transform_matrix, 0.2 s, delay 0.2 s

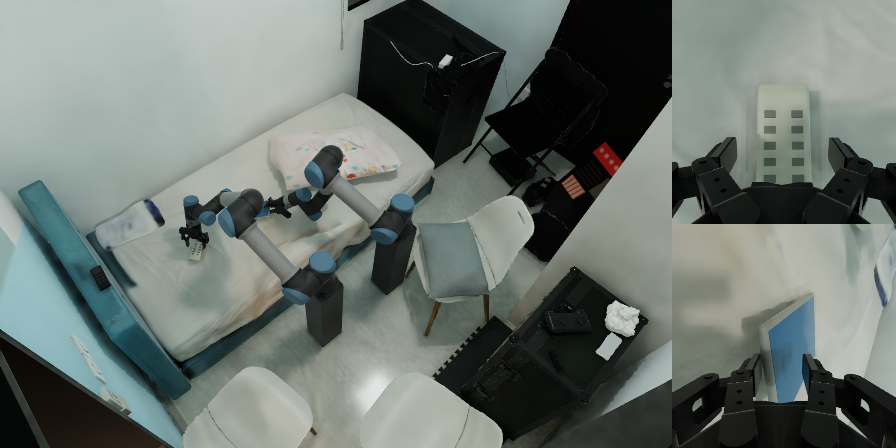R 599 148 484, 58 48 -66, 50 42 75, 36. L 669 581 460, -24 29 -93, 76 64 0, 80. Camera -857 917 2775, 42 -36 -83, -65 -76 1
right matrix: -0.641 0.505 0.578 0.599 0.767 0.424 0.481 0.148 -0.002 0.752 -0.659 0.484; gripper: 0.036
left matrix: -0.597 0.764 -0.244 0.669 0.708 0.645 0.287 0.581 0.377 -0.001 -0.926 0.460; gripper: 0.080

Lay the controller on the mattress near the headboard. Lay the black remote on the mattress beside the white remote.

right matrix: -0.641 0.511 0.572 0.567 0.767 0.426 0.479 0.123 0.001 0.746 -0.666 0.458
left matrix: -0.599 0.764 -0.241 0.669 0.708 0.645 0.287 0.581 0.375 0.001 -0.927 0.512
